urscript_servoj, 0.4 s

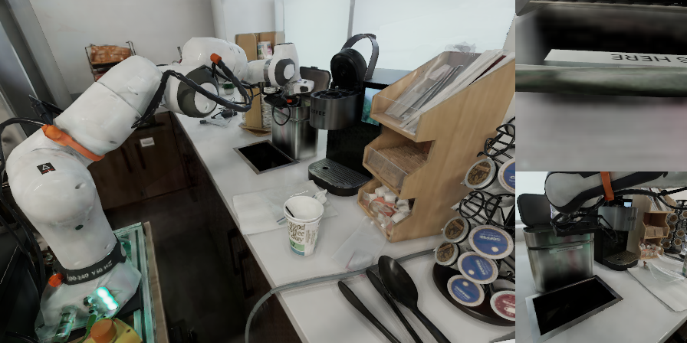R joints 21 58 6 -47 -10 113 29, 764 323 87, 16 -1 -99, 4 100 0, 60. Camera 196 -546 480, 34 80 -49, 90 -43 -8
servoj([0.3715, 1.0166, 0.1024, -0.8199, -0.1796, 1.9807, 0.5097])
rq_move(81)

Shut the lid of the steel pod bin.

servoj([0.3715, 1.0034, 0.1022, -0.8339, -0.1799, 1.9790, 0.5114])
